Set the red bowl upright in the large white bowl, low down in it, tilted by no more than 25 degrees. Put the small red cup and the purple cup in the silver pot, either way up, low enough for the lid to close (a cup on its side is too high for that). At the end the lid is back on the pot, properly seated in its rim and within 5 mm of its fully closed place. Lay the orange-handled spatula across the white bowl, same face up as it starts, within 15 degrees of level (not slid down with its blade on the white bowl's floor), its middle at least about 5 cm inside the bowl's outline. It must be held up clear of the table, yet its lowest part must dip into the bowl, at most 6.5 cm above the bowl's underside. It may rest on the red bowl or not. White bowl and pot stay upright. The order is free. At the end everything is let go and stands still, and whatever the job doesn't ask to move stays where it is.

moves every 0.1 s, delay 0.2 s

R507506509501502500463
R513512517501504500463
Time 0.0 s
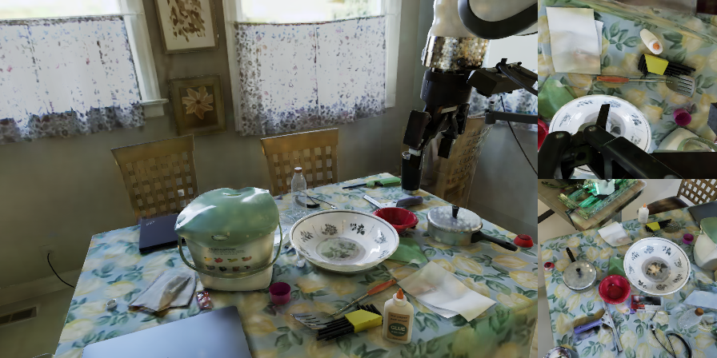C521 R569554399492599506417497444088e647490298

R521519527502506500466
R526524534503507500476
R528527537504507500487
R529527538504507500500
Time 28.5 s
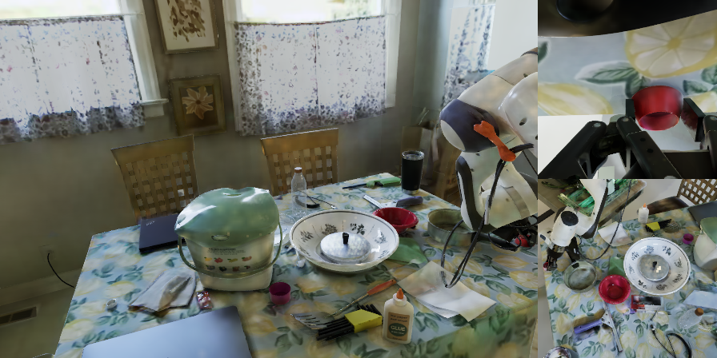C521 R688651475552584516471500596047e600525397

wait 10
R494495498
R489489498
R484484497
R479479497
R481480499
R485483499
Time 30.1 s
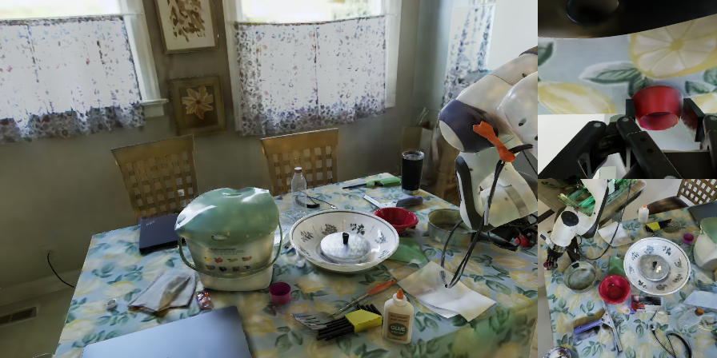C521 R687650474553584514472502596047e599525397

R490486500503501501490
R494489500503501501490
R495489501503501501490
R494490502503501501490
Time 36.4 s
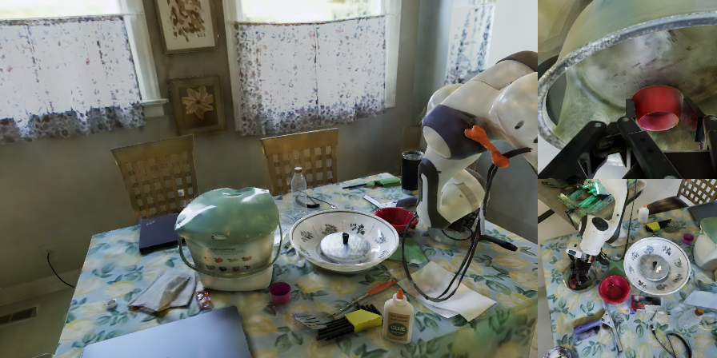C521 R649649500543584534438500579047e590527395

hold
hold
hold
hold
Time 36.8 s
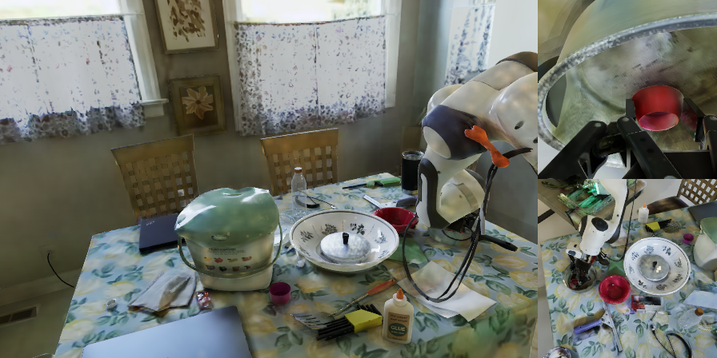C521 R649649500543584534438500578047e590527395

hold
R500500500500500500515
R500500500500500500515
R500500500500500500515
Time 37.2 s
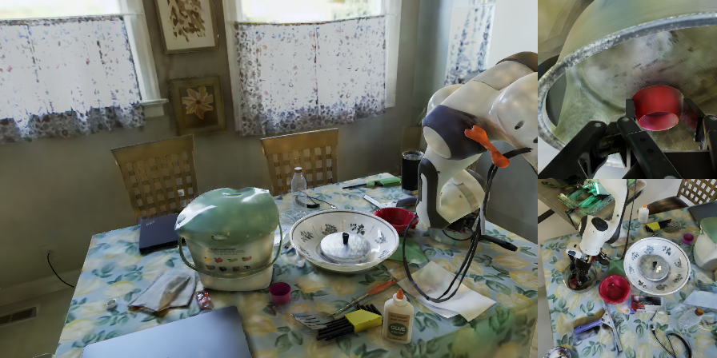C521 R649649500543584534437500578047e590527395

R500500500500500500509
hold
hold
hold
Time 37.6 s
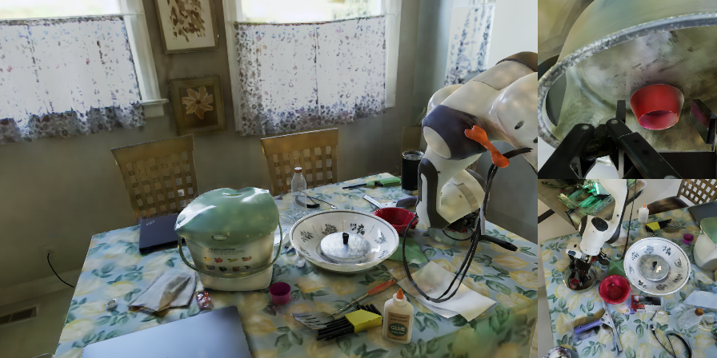C521 R649649500543584534437500578062e590526394

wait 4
R500486500
R500472500
R496451497
R492432493
R480434482497499501523
R469444471496497502523
R460464462495495502520
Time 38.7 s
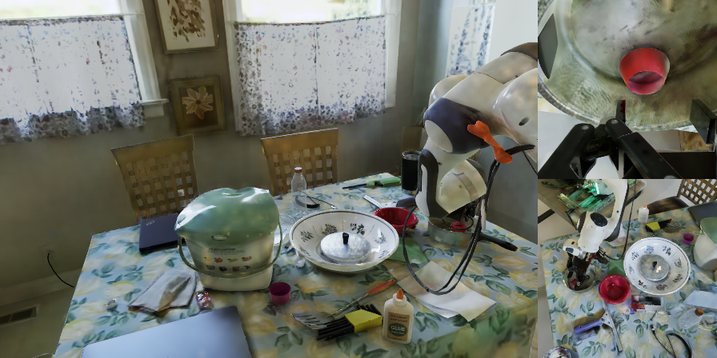C521 R649638504543582537437498577063e589522392

R458480457494493501510
R457492456494492501500
R459497457494492501500
R460497459495491501500
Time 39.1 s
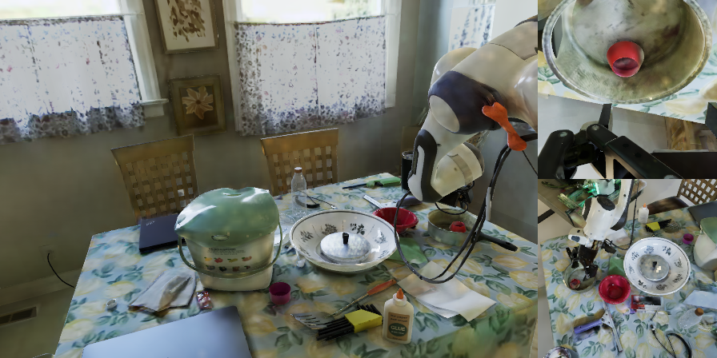C521 R637627499540583539432499574085e586512382

R461495462496491501500
R460494463497490501500
R460494464497490501500
R460495464497490501500
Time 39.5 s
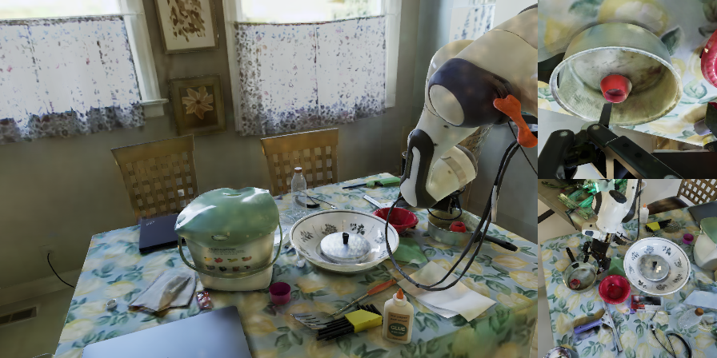C521 R624627492537585539426501567084e582508376

R460495464497490501500
R461495465497490501500
R461495465497491501500
R461495465497491502500
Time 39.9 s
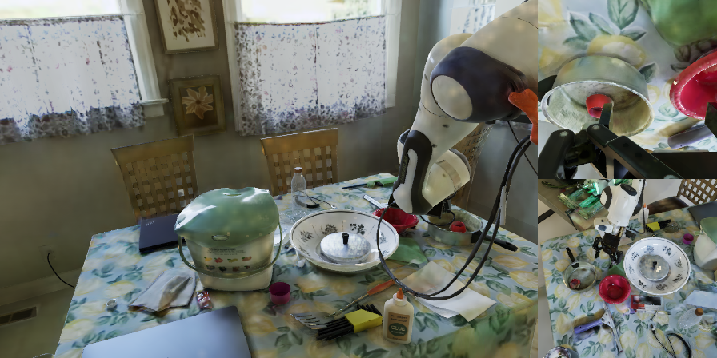C521 R611627485532585541420502560084e580504369

R461495466497491502500
R461495466497491502500
R462495466497491502500
R462495466498491502500
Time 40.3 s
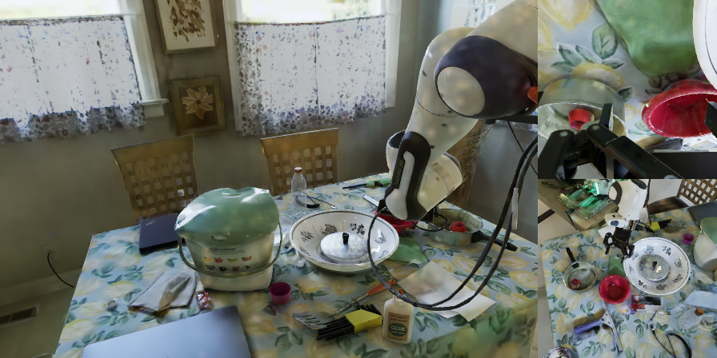C521 R598627478528586542414503551084e577502363

R462496466498491502500
R462496466498491502500
R462497467497491502500
R462496468497492502500
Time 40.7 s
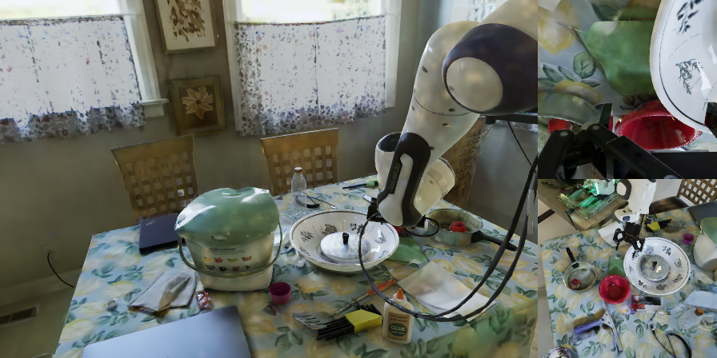C521 R585627471523587543409503542084e576500357

R463496468497492502500
R463496468497492502500
R464497467497492501500
R464497467497492501500
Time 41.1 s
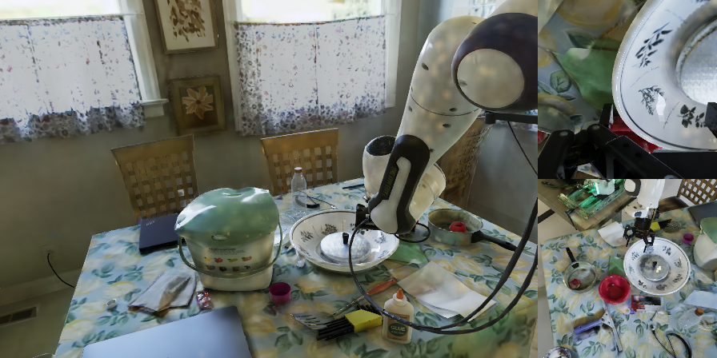C521 R572627465518588544406503533084e575498352

R464497467497493501500
R465497468496493501500
R465497468496493501500
R465498467496493501500
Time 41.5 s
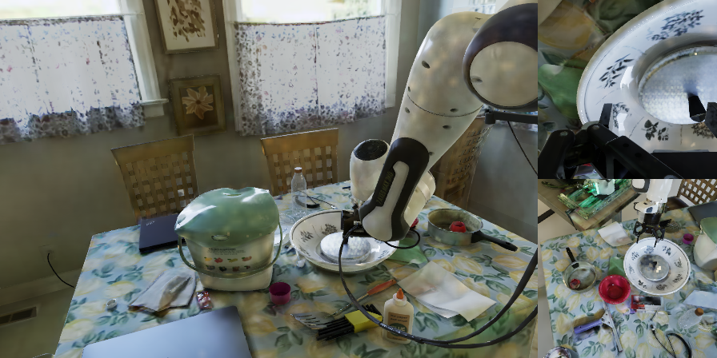C521 R559627458513589545403503522084e574497348

R464498467496493501500
R463499467495493501500
R463499468495493501500
R463497470496493500500
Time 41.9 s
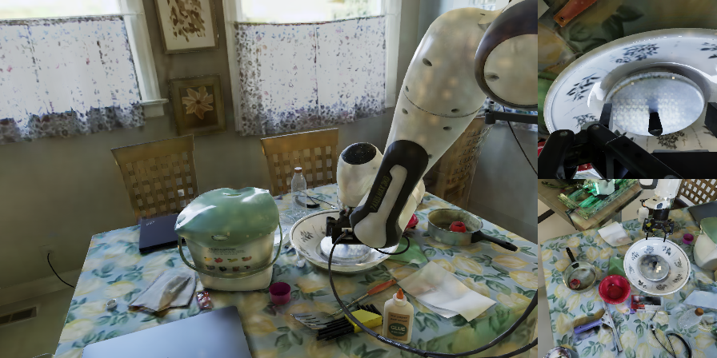C521 R547628452508589544401502513084e574496344

R463496472496492500500
R462496472496492500500
R462496472496492499500
R463496473496492499500
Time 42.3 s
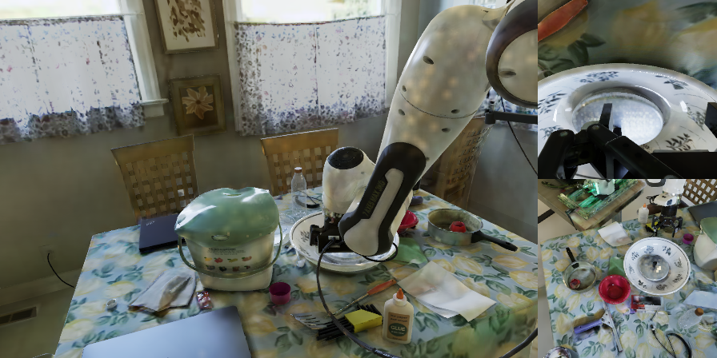C521 R534628444503590543400501504084e574496342

R464496473496491499500
R464496474497491499500
R464496474497491499500
R465496475496492498500
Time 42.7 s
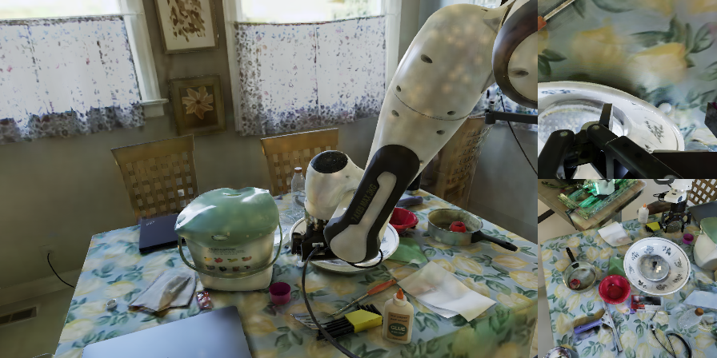C521 R521628437498591541400500495084e573496341

R465497475496492498500
R465500477496492498500
R466502480497492498500
R478504487498495498500
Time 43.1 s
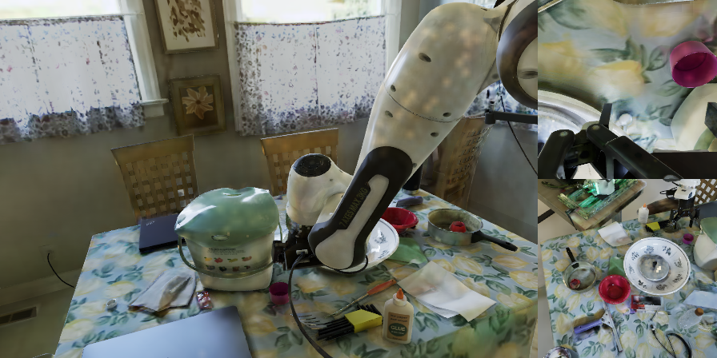C521 R508628430493592539401499485084e572497340

R485512495498497498500
R490519500499499497500
R492522503499500497500
R493522504
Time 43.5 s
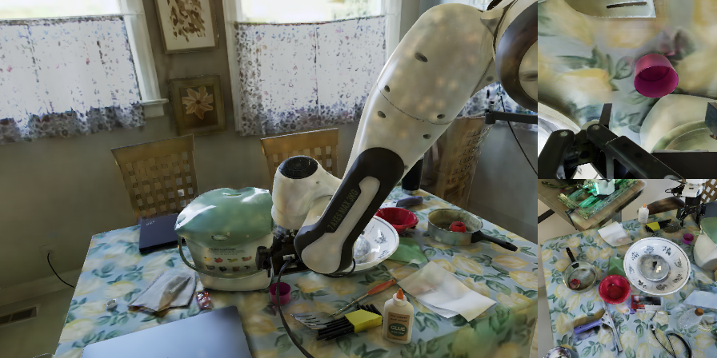C521 R499629425490593536403498478084e570498340

R495520505
R497517506
R499515506
R500513506
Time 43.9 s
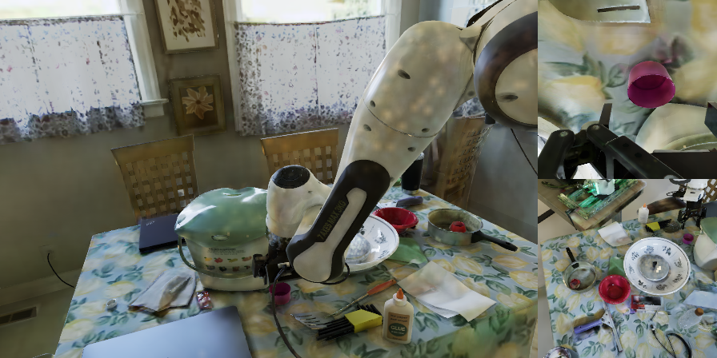C521 R497634426491593536403499477084e567502342

R500513506
R500513505
R500510504
R500508503
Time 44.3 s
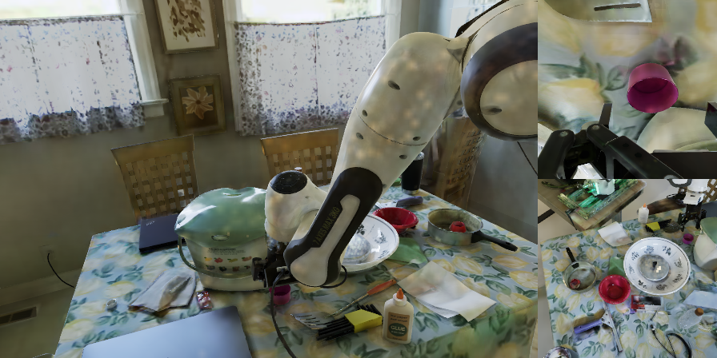C521 R496637427491593536403500478084e565504343

R501505502
R501504501
R502503501
R502503500
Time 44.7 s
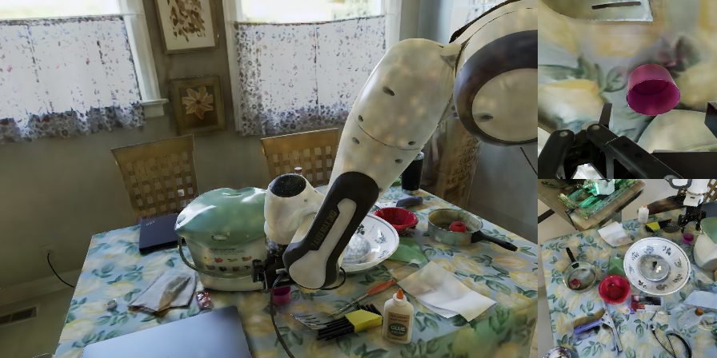C521 R496638428492593536403500478084e564505344

R502503500
R501502500
hold
hold
hold
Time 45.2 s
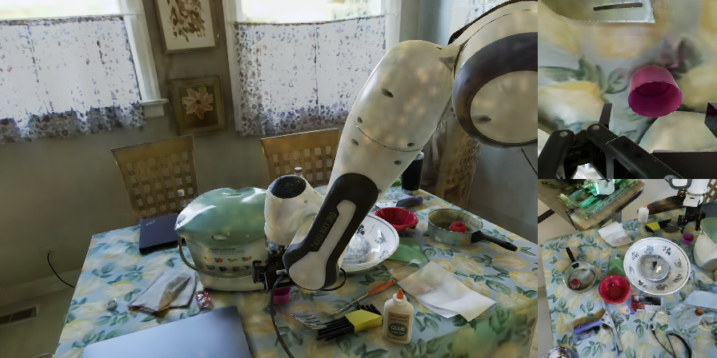C521 R496639428492593536402500478084e563506344

hold
R498507504
R496513508
R495516509
R495518510
R495517509
R496514507
